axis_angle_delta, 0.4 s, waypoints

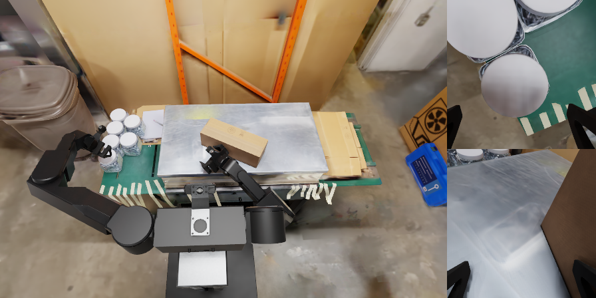R 416 -14 202, 66 60 -46, 73 -66 18, 98. L 475 531 169, 17 -9 -98, -44 -90 1, 100. Camera -185 -48 1254, 52 -3 -86, -4 -100 2

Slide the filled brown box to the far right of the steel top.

right position: 5.1 -4.5 -0.8; rotation: -0.13 0.13 -0.98 8.5; gripper: 10.0
left position: 0.0 0.0 0.0; rotation: -0.73 -0.08 -0.68 0.1
